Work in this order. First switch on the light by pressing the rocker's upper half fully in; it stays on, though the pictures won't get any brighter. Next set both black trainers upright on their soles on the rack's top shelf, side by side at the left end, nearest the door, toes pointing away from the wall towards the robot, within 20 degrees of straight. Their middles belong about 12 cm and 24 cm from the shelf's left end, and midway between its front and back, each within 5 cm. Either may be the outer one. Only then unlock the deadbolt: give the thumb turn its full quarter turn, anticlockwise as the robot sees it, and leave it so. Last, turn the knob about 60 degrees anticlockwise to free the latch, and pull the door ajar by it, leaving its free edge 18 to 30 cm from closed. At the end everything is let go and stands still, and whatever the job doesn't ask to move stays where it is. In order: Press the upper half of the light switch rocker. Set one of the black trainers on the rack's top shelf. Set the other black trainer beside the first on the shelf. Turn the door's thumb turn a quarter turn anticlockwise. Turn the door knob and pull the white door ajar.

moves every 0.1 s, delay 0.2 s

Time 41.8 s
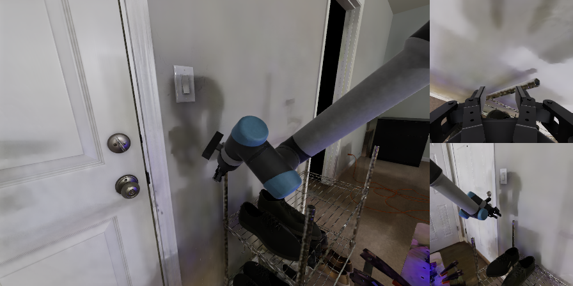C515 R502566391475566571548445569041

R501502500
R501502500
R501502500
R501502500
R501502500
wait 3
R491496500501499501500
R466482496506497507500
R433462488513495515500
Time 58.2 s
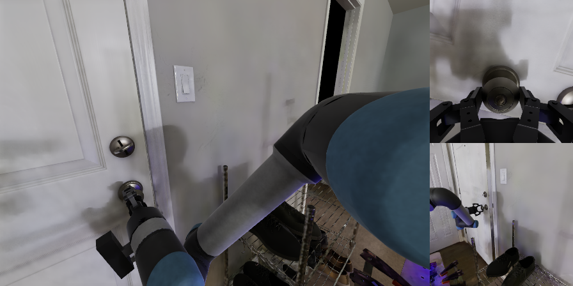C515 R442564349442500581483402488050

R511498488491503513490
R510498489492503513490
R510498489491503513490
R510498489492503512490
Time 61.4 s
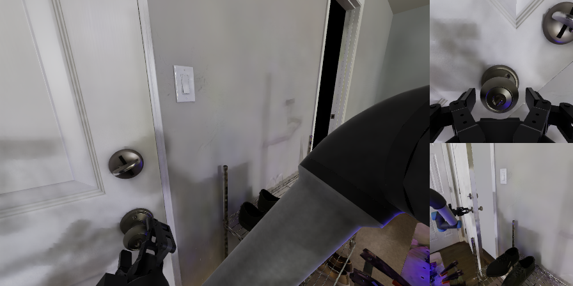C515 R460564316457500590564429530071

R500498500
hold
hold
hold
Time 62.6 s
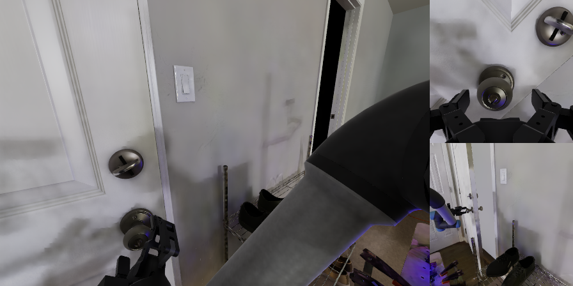C515 R462561313457500590564429530084

R506491486
R507491487
R507491486
R507491486
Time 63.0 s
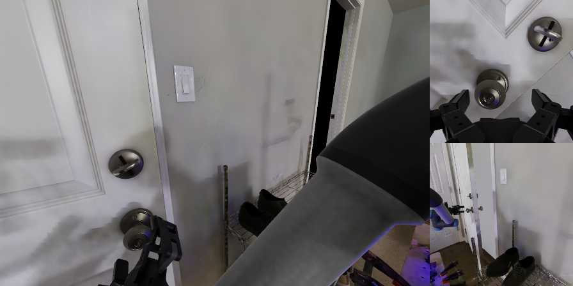C515 R464558309457500590564429530084

R506491486
R506491487
R504494491
R502497495
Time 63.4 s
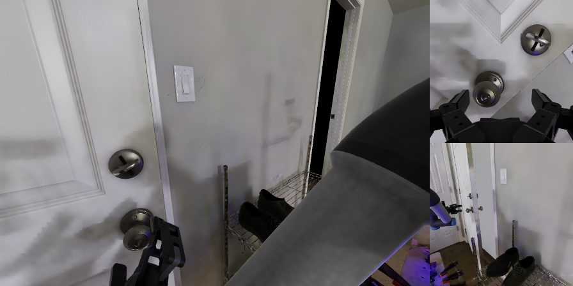C515 R466555304457500590564429530084

hold
hold
hold
hold
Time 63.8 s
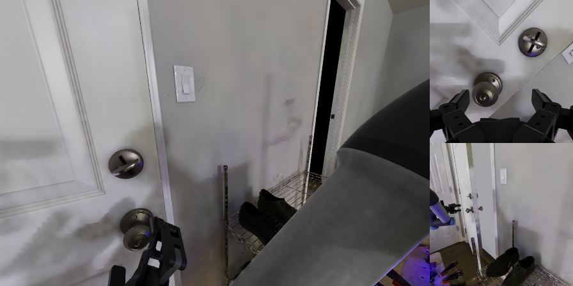C515 R466554303457500590564429530084

hold
hold
hold
hold
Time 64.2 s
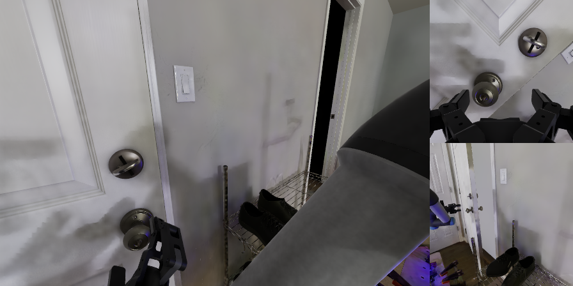C515 R466554303457500590564429530084

hold
hold
hold
hold
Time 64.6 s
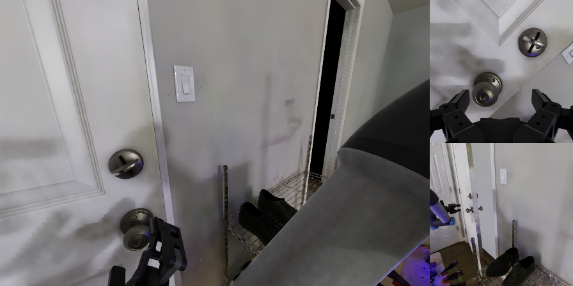C515 R467554303457500590564429530084

hold
hold
hold
hold
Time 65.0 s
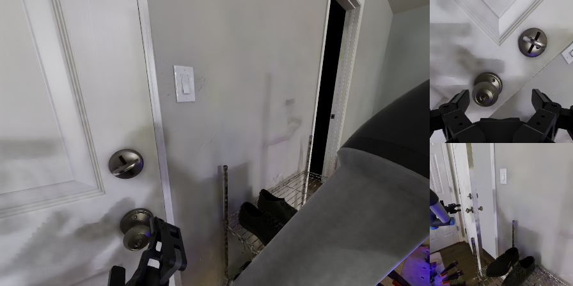C515 R467554303457500590564429530084

done
